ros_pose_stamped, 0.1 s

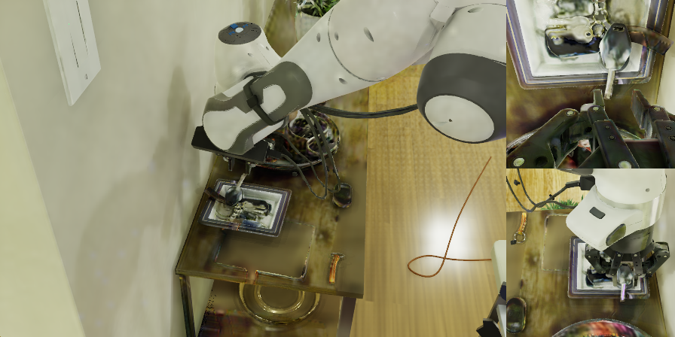R 628 -400 84, 5 -23 -97, 99 -10 7, 33. Camera 448 501 803, 13 -77 -62, -99 -17 0
pose: {position: {x: 0.6281, y: -0.3997, z: 0.0839}, orientation: {x: 0.739, y: 0.663, z: -0.060, w: 0.104}}
gripper: {position: 0.0326}

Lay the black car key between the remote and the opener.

pose: {position: {x: 0.6323, y: -0.4055, z: 0.0778}, orientation: {x: 0.743, y: 0.659, z: -0.061, w: 0.103}}
gripper: {position: 0.0320}
